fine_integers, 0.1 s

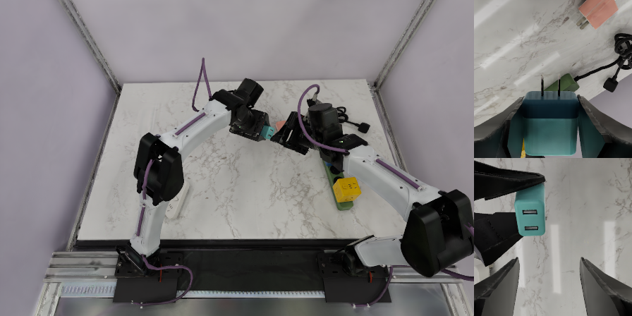R 348 -103 169, 67 44 -60, -2 -80 -60, 52. L 405 -51 135, 33 -30 -89, 83 -37 43, 41. Camera -111 15 855, 50 3 -87, 1 -100 -3
34774,-10312,16924,-23608,3245,-8939,5197,40533,-5077,13539,22787,14329,1756,4146

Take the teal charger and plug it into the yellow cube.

35630,-9913,18105,-23128,3266,-9478,5088,40533,-5077,13539,22787,14329,1756,0
